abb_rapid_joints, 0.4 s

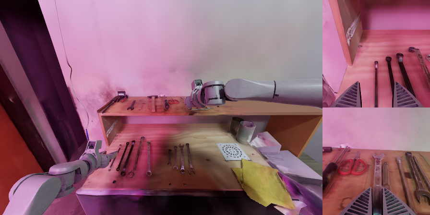R joints 52 -57 -103 -118 117 -10 -57, 746 -142 324, 88 6 -48, 7 -100 1, 16. L joints 69 21 -17 -137 -36 63 10, 569 328 84, 84 0 -54, -1 -100 0, 59. Base. Camera 48 18 611, 91 1 -41, 1 -100 -1
T_ROB_R: MoveAbsJ [51.5,-57.3,-103.1,-118.2,117.2,-10.3,-57.0], vmax, fine, tool0;
T_ROB_R: g_MoveTo 15.8;
T_ROB_L: MoveAbsJ [68.5,21.5,-16.6,-137.1,-35.6,63.1,10.3], vmax, fine, tool0;
T_ROB_L: g_MoveTo 58.7;
Set_base [0.0,0.0,0.0];

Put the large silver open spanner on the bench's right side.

T_ROB_R: MoveAbsJ [54.2,-57.6,-102.6,-118.7,119.5,-11.6,-57.4], vmax, fine, tool0;
T_ROB_R: g_MoveTo 0.0;
T_ROB_L: g_MoveTo 59.5;
